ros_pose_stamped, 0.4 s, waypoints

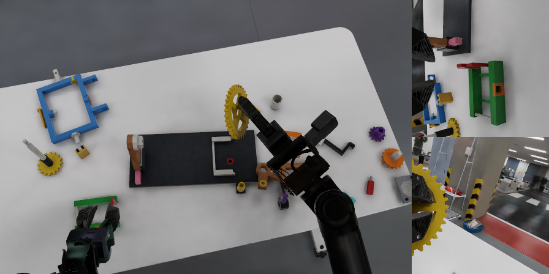R 584 -198 170, 90 32 -29, -14 -42 -90, 12. L 396 173 127, 71 -9 -70, 12 99 0, 27. Camera 149 -28 1099, 36 -7 -93, -18 -98 0
right_pose: {position: {x: 0.5837, y: -0.1983, z: 0.1701}, orientation: {x: -0.728, y: 0.339, z: -0.423, w: 0.419}}
right_gripper: {position: 0.0121}
left_pose: {position: {x: 0.3960, y: 0.1733, z: 0.1268}, orientation: {x: 0.056, y: 0.919, z: -0.023, w: 0.389}}
left_gripper: {position: 0.0272}

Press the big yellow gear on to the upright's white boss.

right_pose: {position: {x: 0.5589, y: -0.0434, z: 0.1580}, orientation: {x: -0.655, y: 0.324, z: -0.339, w: 0.592}}
right_gripper: {position: 0.0000}
left_pose: {position: {x: 0.3961, y: 0.1733, z: 0.1269}, orientation: {x: 0.056, y: 0.920, z: -0.024, w: 0.388}}
left_gripper: {position: 0.0285}
